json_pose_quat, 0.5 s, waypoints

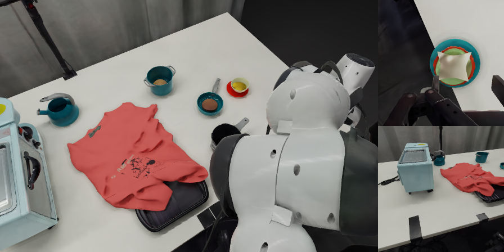R 234 -552 107, -9 16 -98, 83 -53 -16, 71. Camera 209 11 871, 38 -34 -86, -66 -75 0
{"arm": {"position": [0.234, -0.552, 0.107], "rotation": [0.091, -0.876, -0.474, 0.003], "gripper": 0.071}}

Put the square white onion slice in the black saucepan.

{"arm": {"position": [0.222, -0.550, 0.114], "rotation": [0.078, -0.885, -0.459, 0.000]}}
